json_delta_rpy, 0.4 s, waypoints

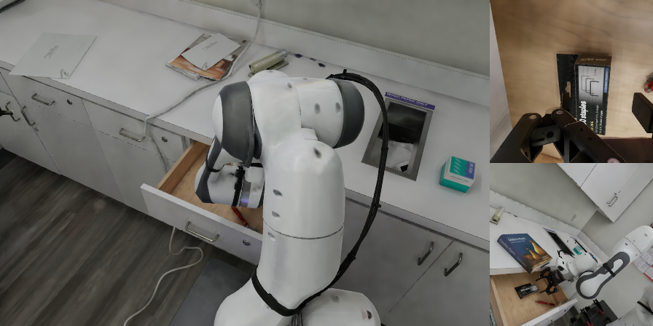R 449 306 -89, 28 22 -94, -96 -3 -29, 66. Camera -200 2 860, 59 27 -76, 42 -91 1

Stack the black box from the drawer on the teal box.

{"arm": {"position": {"x": 11.7, "y": 15.9, "z": -43.7}, "rotation": {"roll": 0.7, "pitch": -1.9, "yaw": 1.0}}}
